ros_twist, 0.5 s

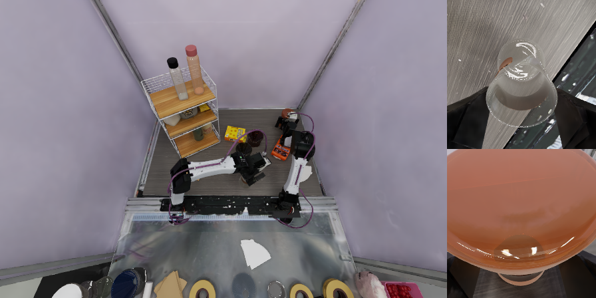R 590 -421 40, 97 -19 -12, -20 -98 0, 86. L 136 -104 122, 18 -38 -91, -89 -46 1, 72. Camera -155 16 951, 49 2 -87, 0 -100 -2

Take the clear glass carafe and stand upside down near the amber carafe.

right_twist: {linear: {x: -0.180, y: 0.045, z: 0.021}, angular: {x: 0.31, y: 0.58, z: 0.07}}
right_gripper: {position: 0.086}
left_twist: {linear: {x: 0.040, y: -0.056, z: 0.106}, angular: {x: -0.34, y: 0.04, z: 0.23}}
left_gripper: {position: 0.031}
